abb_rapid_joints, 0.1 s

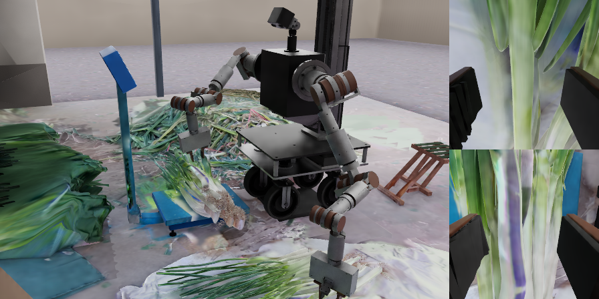R joints -33 111 72 -38 0 113 125, 418 -35 339, -16 -25 -95, -98 -5 18, 45. L joints -69 -66 50 -85 -34 84 0, 215 813 121, 1 0 -100, 46 -89 0, 50. Camera 891 1684 1024, -32 -88 -34, -94 34 0
T_ROB_R: MoveAbsJ [-33.2,111.5,71.7,-38.1,0.2,113.0,125.3], vmax, fine, tool0;
T_ROB_R: g_MoveTo 45.2;
T_ROB_L: MoveAbsJ [-68.6,-66.0,50.3,-85.2,-33.6,83.8,-0.4], vmax, fine, tool0;
T_ROB_L: g_MoveTo 50.1;

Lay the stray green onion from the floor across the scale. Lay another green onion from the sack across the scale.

T_ROB_R: MoveAbsJ [-38.0,105.0,66.9,-59.2,3.4,126.2,123.3], vmax, fine, tool0;
T_ROB_R: g_MoveTo 71.6;
T_ROB_L: MoveAbsJ [-69.5,-67.1,52.4,-79.9,-32.7,78.4,1.0], vmax, fine, tool0;
T_ROB_L: g_MoveTo 50.0;
